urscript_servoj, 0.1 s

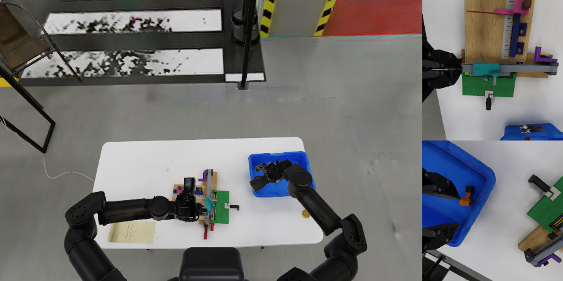R joints -53 -54 57 -90 26 -4 64, 537 -248 136, 31 18 -93, 76 54 36, 44. L joints -81 48 -99 -125 152 7 62, 340 34 150, 13 -25 -96, 1 -97 25, 0. Camera 55 -30 1339, 49 2 -87, 1 -100 -2
servoj([-0.9272, -0.9395, 1.0018, -1.5781, 0.4591, -0.0718, 1.1240]) # right
rq_move(146) # right
servoj([-1.4202, 0.8302, -1.7310, -2.1748, 2.6471, 0.1195, 1.0880]) # left
rq_move(255) # left

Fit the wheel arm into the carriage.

servoj([-0.9322, -0.9163, 0.9985, -1.5871, 0.4279, 0.0745, 1.2494]) # right
rq_move(144) # right
